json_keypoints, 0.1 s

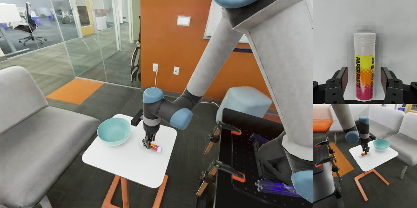R 490 11 47, 0 0 -100, 0 -100 0, 44. Camera 326 410 620, 28 -75 -61, -92 -39 6
{"arm": {"points": [490.2, 11.0, 166.5, 489.9, 42.5, 46.4, 489.8, -21.3, 46.6]}}

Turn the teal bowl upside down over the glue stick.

{"arm": {"points": [519.9, 31.2, 205.2, 520.2, 59.5, 84.3, 520.1, -4.5, 86.2]}}
